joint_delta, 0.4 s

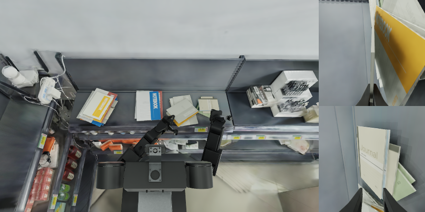R joints -18 21 -19 -108 -81 -73 36, 475 -408 77, 83 0 -56, -56 0 -83, 26. L joints 17 2 -41 102 -78 -35 -4, 438 -127 70, 74 -65 -17, -13 11 -98, 3. Camera -149 4 1238, 50 -3 -87, -1 -100 3

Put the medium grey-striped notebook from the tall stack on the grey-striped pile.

R500500500500500500500501 L509498491494502507497497
